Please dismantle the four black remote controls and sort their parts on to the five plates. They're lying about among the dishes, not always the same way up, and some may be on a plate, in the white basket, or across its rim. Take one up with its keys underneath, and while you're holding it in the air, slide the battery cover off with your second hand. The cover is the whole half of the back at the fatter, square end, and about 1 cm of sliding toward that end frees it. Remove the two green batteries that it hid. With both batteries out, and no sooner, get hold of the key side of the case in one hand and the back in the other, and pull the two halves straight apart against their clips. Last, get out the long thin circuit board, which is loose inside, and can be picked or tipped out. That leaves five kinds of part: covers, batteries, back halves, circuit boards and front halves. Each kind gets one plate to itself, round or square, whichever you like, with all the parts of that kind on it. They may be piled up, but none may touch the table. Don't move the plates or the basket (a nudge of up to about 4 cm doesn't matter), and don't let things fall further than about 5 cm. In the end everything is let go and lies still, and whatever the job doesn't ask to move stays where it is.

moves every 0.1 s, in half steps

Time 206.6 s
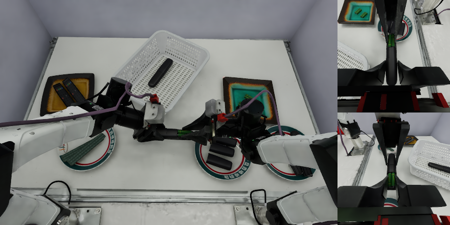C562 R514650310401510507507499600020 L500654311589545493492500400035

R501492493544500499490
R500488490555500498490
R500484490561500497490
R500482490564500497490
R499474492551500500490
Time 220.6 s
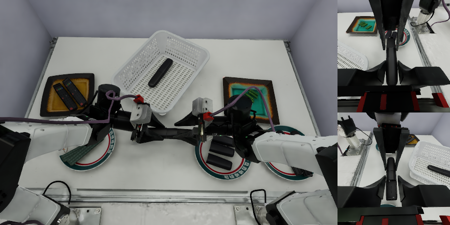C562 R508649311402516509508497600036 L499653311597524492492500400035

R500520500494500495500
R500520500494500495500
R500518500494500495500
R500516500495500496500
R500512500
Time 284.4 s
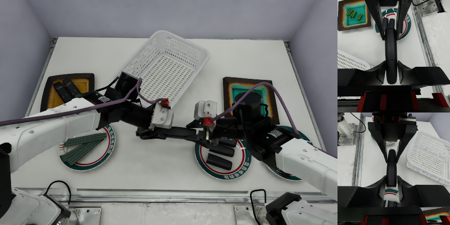C562 R517644307409538519516488598032 L502652310583555489481509402035

R616550482478530450490 L410570501485476542490
R610554483477530451490 L409570499485476542490
R575536480484516462490 L460538483491494521490
R554520486489510471490 L493516479497504508490
R542504495495506478490 L507502488500506500490
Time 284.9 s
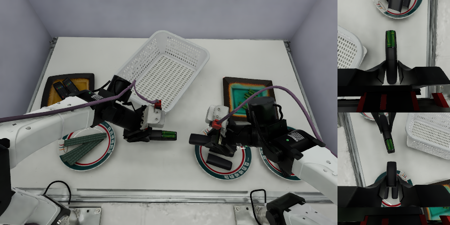C562 R533651304423558526529494596032 L488661311570571495494499400035

R534492502501506483490 L512496494502506494490
R530490504501504486490 L511494499502504494490
R528490504503504487490 L509494502502502494490
R526488505501504488490 L510492503501502493490
R522488505501502488490 L510492503501502493490
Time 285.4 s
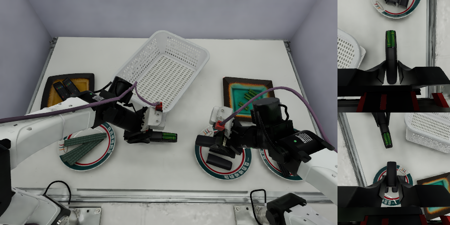C562 R537651303427563528531493595032 L488662311570571494492499400035

R517486508502502491490 L509492502501502493490
R511488509503500492490 L509494502
R508490509502500494490 L504496501
R507490511
R505488509
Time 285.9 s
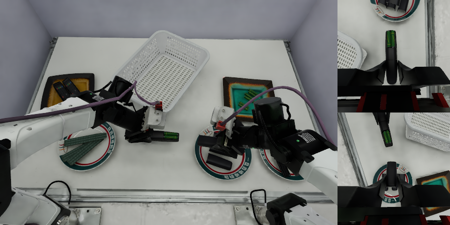C562 R538650303429564529531492595032 L489661311572569493491500400035

R505490509
R503498505
R502504501
R500506500
hold
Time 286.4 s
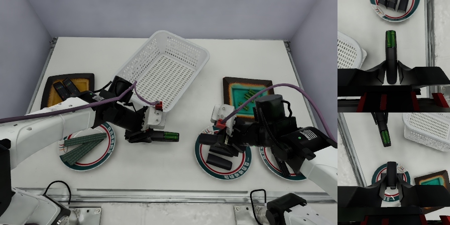C562 R539649303430565529531491595032 L490661311572569493491499400035

hold
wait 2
R513498503501500511490
R528498507503500522490
R541514509504500534490
R541532499504492544490
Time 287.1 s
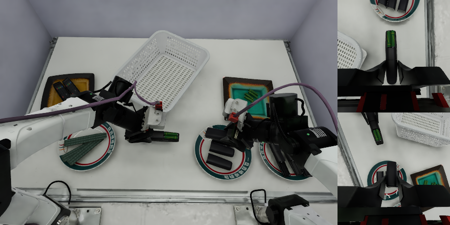C562 R546649308428560535538492592032 L489661311572569493491499400035

R533548490504486549490
R527546491508482552490
R506526489512482543490
R494520488516482535490
R486518486516482528490
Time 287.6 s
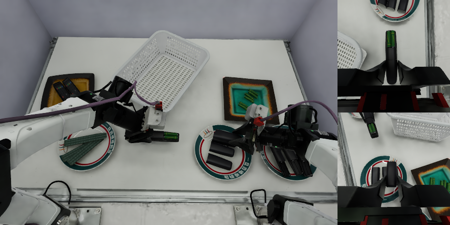C562 R554658309417544535538499592032 L489661311572569493491499400035

R488526486510486526490
R492530484505490522490
R489524481506492518490
R485516480506494515490
R485516480503494512490
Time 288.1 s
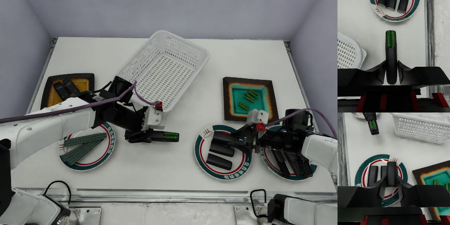C562 R555663310414539534535497593032 L489661311572569493491499400035

R485516480500496513490
R485518480499496512490
R485518478497496513490
R485512478497496513490
R485508478497496513490
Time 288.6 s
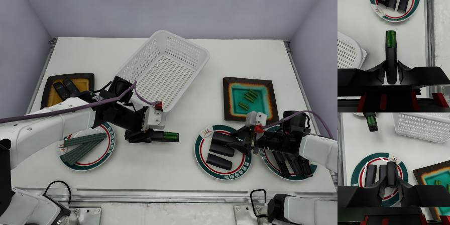C562 R555666310414538534535497594032 L489661311572569493491499400035

R484502475497496513490
R484502475497496513490
R485502473496496512490
R485502473496496512490
R486502476494498511490
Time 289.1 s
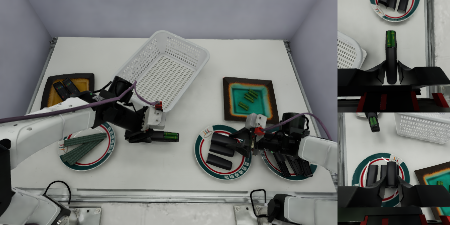C562 R554667309413536533534497594032 L489661311572569493491499400035

R490498484497498508490
R495498493
R497496500
hold
hold
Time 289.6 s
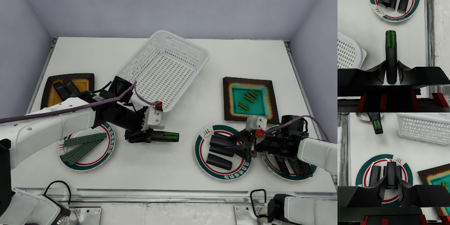C562 R553667307411534532533499594032 L489661311572569493491499400035

hold
R502500501500502500514
R502500501500500500512
R502500501500500500512
hold
hold
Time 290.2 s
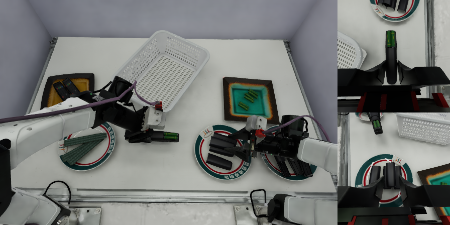C562 R553667307411533532533499594043 L489661311572569493491499400035

hold
R500472500
R500444500
R478430485503494505480
R457428477509488512480
R449448465505486517486
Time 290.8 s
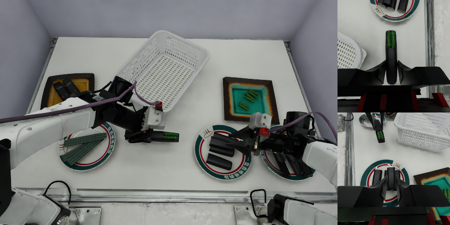C562 R551657306410530531531494595024 L489661311572569493491499400035

R440468463498486519500
R441480471498488519500
R441480484502490517500
R443476498506492515500
R447472509509494515500
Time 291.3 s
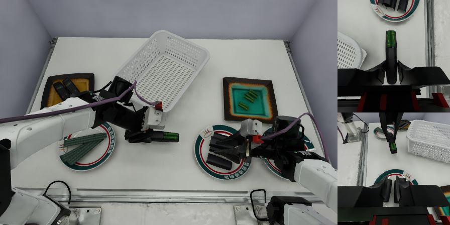C562 R539655299405521522522499598024 L489661311572569493491499400035

R448470515510494513500
R447472522510496513500
R445474525511498511500
R438476530511502511500
R433472536514504511500
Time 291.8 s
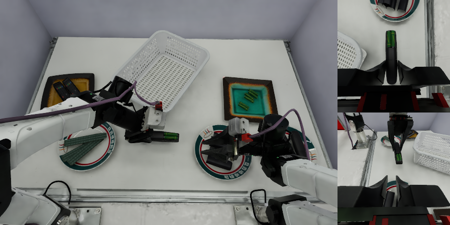C562 R528653298402513511511500599024 L489661311572569493491499400035

R426468546516506515500
R418464552518506516500
R426458559519508518500
R423444569524510519500
R429442571525512520500
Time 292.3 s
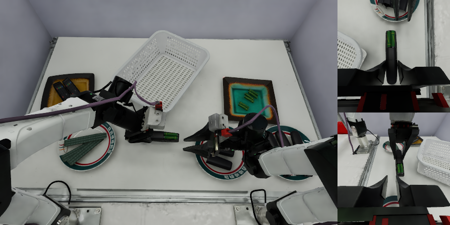C562 R514652302400507505505499600024 L489661311572569493491499400035

R432450564521510519500
R441460555516510515500
R453462550514512514500
R464472543510512510500
R475484539507512508500
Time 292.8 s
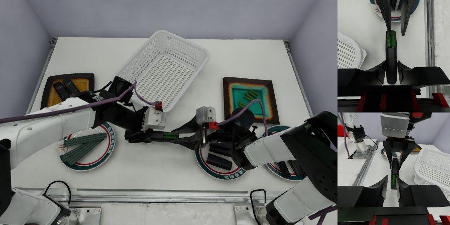C562 R505650306400502503503495600024 L489661311572569493491499400035

R481496534503512505500
R482498532502512504500
R482496529503512505500
R481494531505512504500
R482494532505512504500
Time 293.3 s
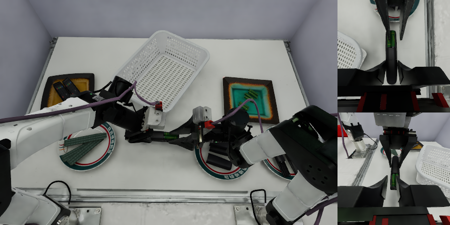C562 R504653307400504503503498600024 L489661311572569493491499400035

R484488530506512505500
R486486530506512505500
R489484527506512505500
R489482527508512506500
R489482527508512506500
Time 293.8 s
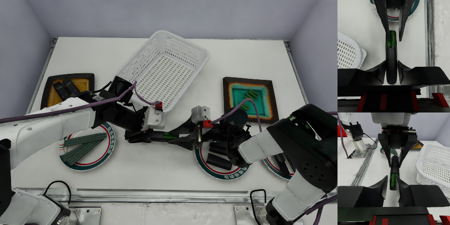C562 R504654307400504503503499600024 L489661311572569493491499400035

R489482527508512506500
R491482524506510505500
R495486519505508504500
R499492512502506501500
R499498504
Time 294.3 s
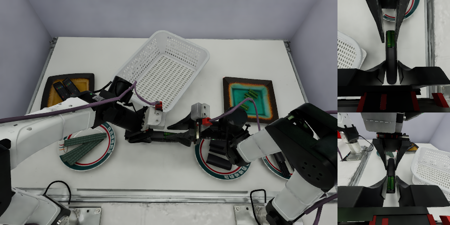C562 R502652310400501508508496600024 L489661311572569493491499400035

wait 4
R501506496
R501512496497498498500
R502516494
R502516494
R502514494
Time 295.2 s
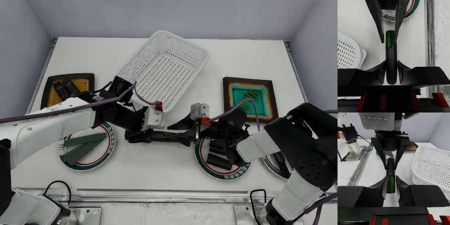C562 R502652311400502509509497600024 L489661311572569493491499400035

R502510497
R502508497
R502508497
R502508497
R502508497
R502506497
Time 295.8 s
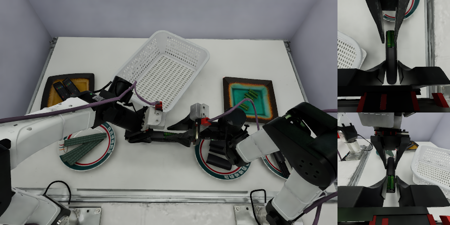C562 R502653311400502509508498600024 L489661311572569493491499400035

R502504497
R502502497
R502502497
R501502496
R501502496
R501502496
R502502497
R501502496
R501502496
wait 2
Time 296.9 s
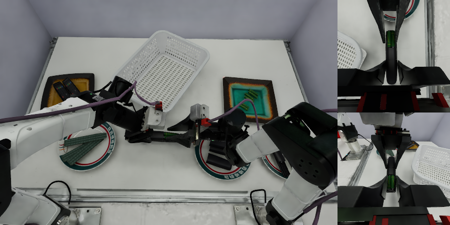C562 R502654310400503508508498600024 L489661311572569493491499400035

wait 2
R500506500497500498500
R500512500
R500512500
R501518498495500496500
R501522498494500495500
R501520498494500495500
R501516498495500496500
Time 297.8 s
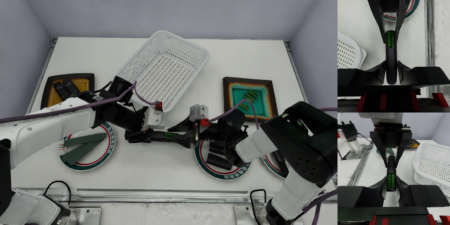C562 R502655310400504508508499600024 L489661311572569493491499400035

R500514500
R500512500
R500512500
R500508500497500498486
R500508500497500498486
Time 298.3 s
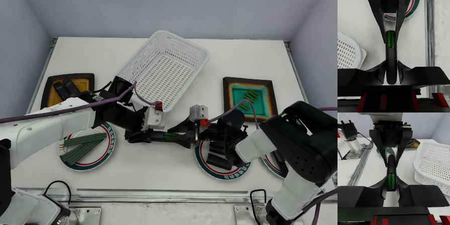C562 R503656310400504508508500600022 L489661311572569493491499400035

R500508500497500498487
R502508501496502499491
R502508501496502499491
R500508500496502499491
R500506500
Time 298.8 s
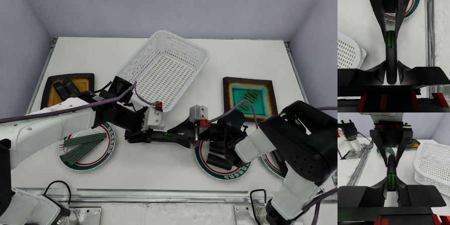C562 R502656310400504508508499600020 L489661311572570493491499400035

R500506500
R502506501
R502506501
R502506501
R500504500
R501504498
R501504498
R501504498
R501504498
R501504498
R501504498
R501504498
R501504498
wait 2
R503500502484500500490
R504496508469500501490
R504492508455500503490
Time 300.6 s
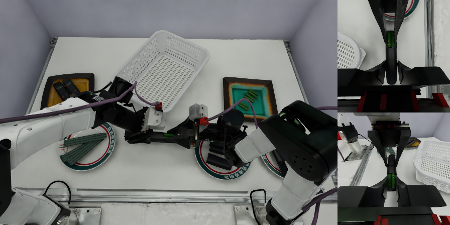C562 R502656310400504508508507599020 L489661310571570493491498400035

R501488511448498502490 L503498502
R503486512443498504490 L503496505
R503484512443498504490 L503498505
R503472510459498503490 L503496505
R502464507475498503490 L503498505
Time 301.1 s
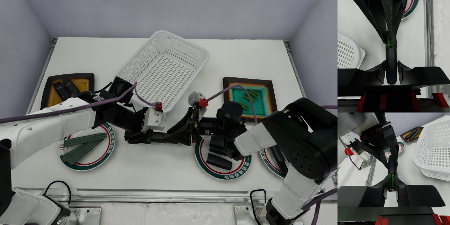C562 R502655311400506507508538592019 L489661310571570492491498400035

R513454510489500501490 L503498505
R520444513 L502498504
R543448529510506500490 L499498507
R563456542518510499490 L493504505
R579464552524512496490 L486508499498496509490
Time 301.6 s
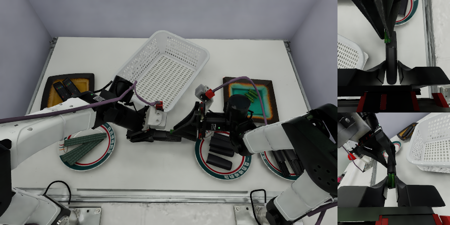C562 R510653315402511513517547587019 L491660311574567493489502401035

R559470539525506497490 L485510496497496510490
R550464530532500498490 L489508494495496509490
R552460531538498500490 L492506494497498508490
R566456542542502498490 L494504495
R552450541543500501490 L497500498
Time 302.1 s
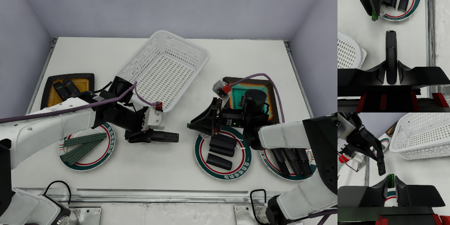C562 R523656321405519524530547583019 L489661311571570494491500400035

R547450540547498499490
R549450544548498497490 L503496500
R563450555549500496490 L503496502
R550442552550498498490 L503496502
R548440556551498497490 L503496502
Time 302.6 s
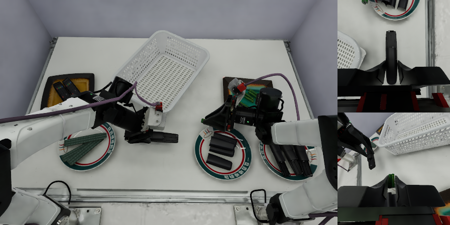C562 R535659327408523533539542582019 L489661310571570493491499400035

R551442555552496495490 L503496502
R564444564552500492490 L503496502
R551442558549498496490 L503496502
R549448557548498494490 L503496502
R551456555547496492490
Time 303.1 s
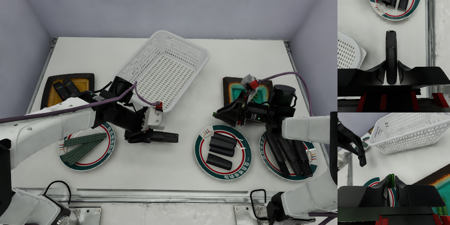C562 R546659333412524541547533582019 L489661311571570494492499400035

R568460566547500489490
R555460559545498492490
R552464556543498491490
R553468555543498491490
R569468567544502489490
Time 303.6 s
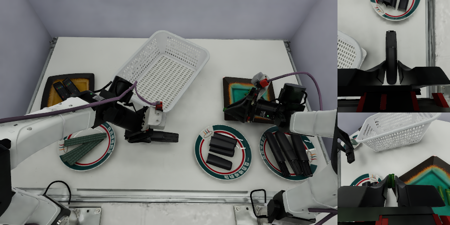C562 R558662339417527549555526579019 L489661311571570494492499400035

R557462560543500491490
R556460562544498489490
R557462563546498487490
R571468574545502485490
R560464563544500486490
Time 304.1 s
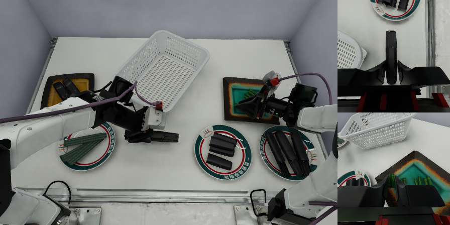C562 R570666346422528557562520576019 L489661311571570494492499400035

R551468558544498486490
R542470556542496485490
R544476560542496485490
R546472562545498485490
R535460556545496485490
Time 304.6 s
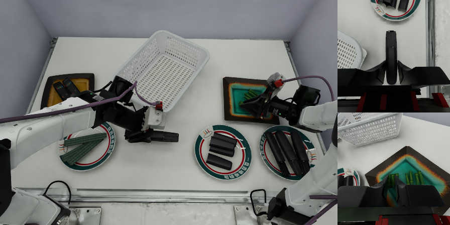C562 R575671349424527559565517574019 L489661311571570494492500400035

R527466549542496485490
R524470544537496486490
R521472545537496486490
R521476542536496487490
R520482539533496488490
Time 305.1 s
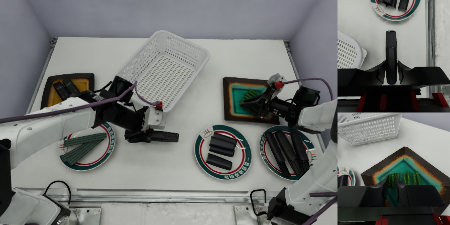C562 R576672350424525560564513576019 L489661311571570494492500400035

R522486537530498488490
R520490536527498485490
R520490533524500486490
R518490532523500487490
R519490530521502486490
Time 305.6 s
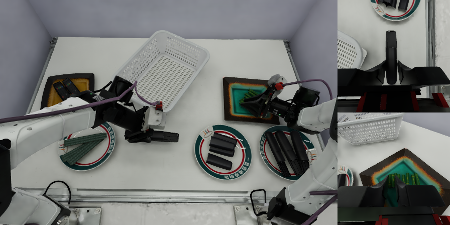C562 R576672351423522559562510578019 L489661311571570494492500400035

R519490530520502488490
R521490529520502488490
R521490529518502486490
R521490529518502486490
R521490529518504486490
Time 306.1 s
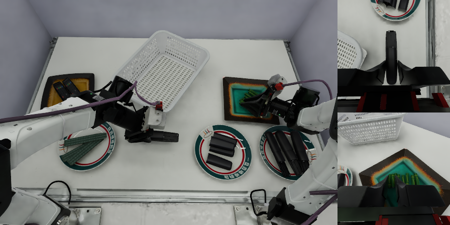C562 R576672351423522559562509578019 L489661311571570494492500400035

R509494517511502493490
R498498506504500498490
R498498506502500497519
R501498506502500497519
R501498506502500497516
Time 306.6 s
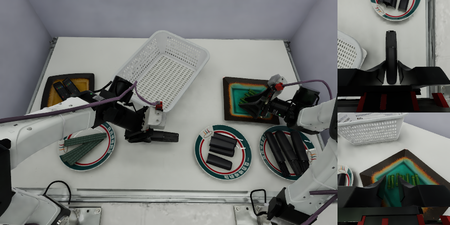C562 R576672351422521559561509578035 L489661311571570494492500400035

R504500508
R504498508
R505498509504502495500
R505498509504502495500
R504468508504502495500
R501440506
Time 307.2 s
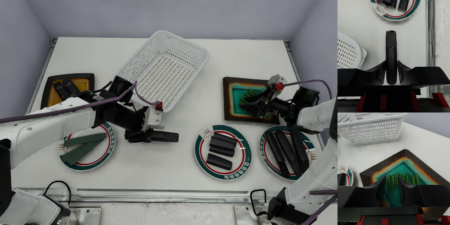C562 R576672351422522559562510578036 L489661311571570494492500400035

R478432493507496498500
R450428479513488500500
R427428470519480505500
R408436458519476508500
R409436461522474507500
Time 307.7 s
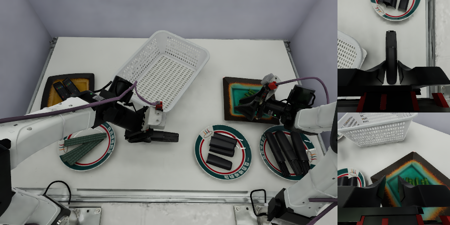C562 R567668346421526556560512579036 L489661311571570494492500400035

R410430462527474508500
R436432478528480507500
R436432478529480508500
R431432474528478509500
R416432464528474509500
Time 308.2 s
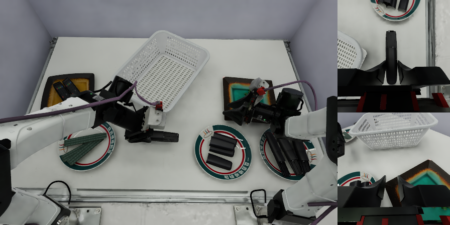C562 R555666339416522549552511585036 L489661311571570494492500400035

R430434473528478509500
R433432472529478508500
R431432471528480509500
R417430463530476511500
R432434470528478509500
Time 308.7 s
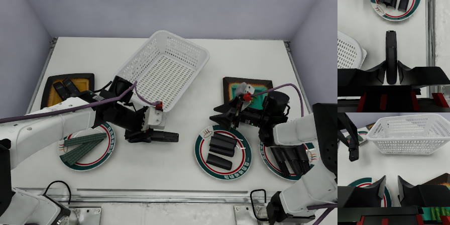C562 R541663333410518541543509590036 L489661311571570494492500400035

R434434471528478509500
R434432468530480511500
R418430458529476512500
R432434464527478511500
R435432466526480513500
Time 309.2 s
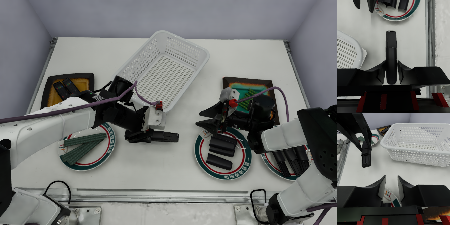C562 R529660327407515532534506594036 L489661311571570494492500400035

R433432465527482514500
R421432455527478514500
R434436461526480513500
R439434465524480514500
R436434465526480515500
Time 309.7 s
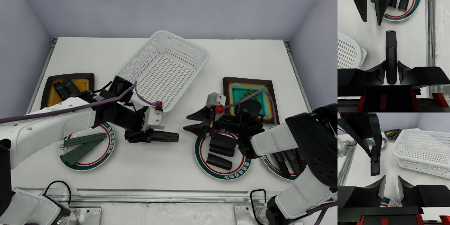C562 R517658322404512526526503596036 L489661311571570494492500400035

R421432455526478515500
R434434461524480514500
R439436467523482516500
R442434470522480517500 L502500504
R431430461524476519500 L501500506
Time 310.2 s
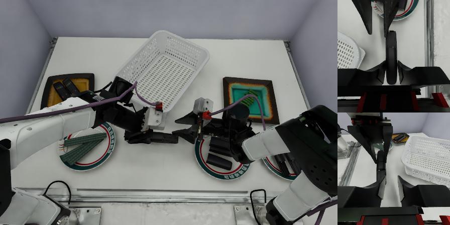C562 R506656316403510520520499598035 L489661310571570493491499400035

R433432462521476519500 L502498507
R447436474521480519500
R461448487518486516500
R473460492514488514500 L497502498
R478466493513488513500 L497502498
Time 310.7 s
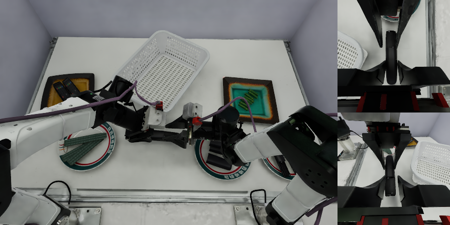C562 R500655312401509513513498599035 L490661311572570494491500400035

R479466491513488513500 L497502498
R479470491511488511500 L498502496
R477474490510488510500 L498502496
R479476488508488509500
R480472490510490510500 L504498498
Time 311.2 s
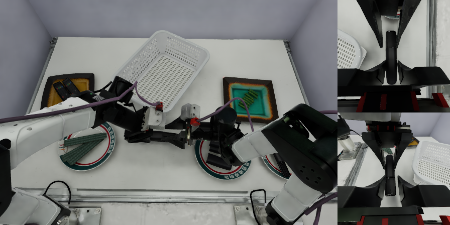C562 R498656312401509512512498599035 L488661311570571494492500400035

R483470489510490510500 L506496499
R485470490510490510500 L506496499
R485470490510490510500 L507496501
R485470490510490510500 L507496501
R485470490510490510500 L507496501
R486470492508490509500 L507496501
